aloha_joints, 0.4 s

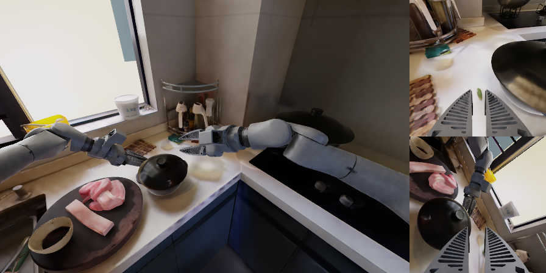R joints -10 -53 -49 -127 3 -19 34, 551 97 218, 44 79 -42, 65 4 76, 34. L joints -4 57 60 -53 -37 4 -66, 647 298 43, 36 -65 -67, -88 -48 0, 27. Base. Camera 46 23 580, 84 -1 -54, 0 -100 1
[-0.062, 0.997, 1.050, -0.928, -0.648, 0.070, -1.148, 0.23, -0.175, -0.930, -0.863, -2.208, 0.046, -0.333, 0.594, 0.29, 0.000, 0.000, 0.000]

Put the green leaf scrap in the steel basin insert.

[-0.063, 0.948, 1.060, -0.883, -0.637, 0.050, -1.137, 0.22, -0.175, -0.930, -0.863, -2.208, 0.046, -0.333, 0.594, 0.29, 0.000, 0.000, 0.000]
